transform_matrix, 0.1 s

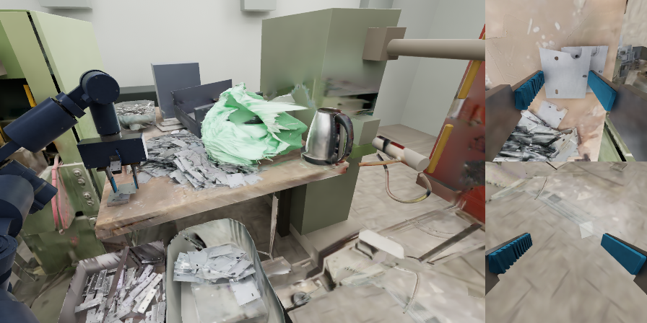R 638 -430 -474, 74 -4 -68, -3 -100 2, 92. L 426 667 41, -1 -1 -100, -76 65 0, 57. Base. Head 34 28. Camera 130 37 443, 73 49 -48, 55 -84 -1
right matrix: 0.676 -0.032 0.736 0.638 -0.008 -0.999 -0.036 -0.430 0.737 0.018 -0.676 -0.474; gripper: 0.092
left matrix: -0.651 -0.759 -0.008 0.426 -0.759 0.651 -0.007 0.667 0.011 0.001 -1.000 0.041; gripper: 0.057
base: 0.000 0.000 0.000
head: 0.594 0.487

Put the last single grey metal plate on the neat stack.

right matrix: 0.676 -0.032 0.736 0.638 -0.008 -0.999 -0.036 -0.430 0.737 0.019 -0.676 -0.474; gripper: 0.091
left matrix: -0.651 -0.759 -0.008 0.426 -0.759 0.651 -0.007 0.668 0.011 0.001 -1.000 0.041; gripper: 0.050
base: 0.000 0.000 -0.001
head: 0.593 0.487
